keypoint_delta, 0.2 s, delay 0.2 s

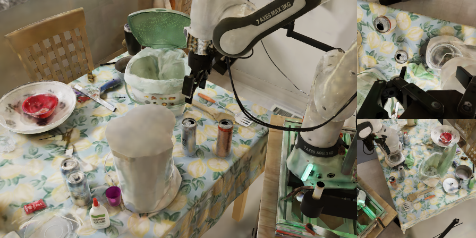R 52 711 910, -9 100 -1, -47 -5 -88, 88. Camera 1058, 0 66 75, 100 0 0

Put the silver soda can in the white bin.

R506563532489491523466499537
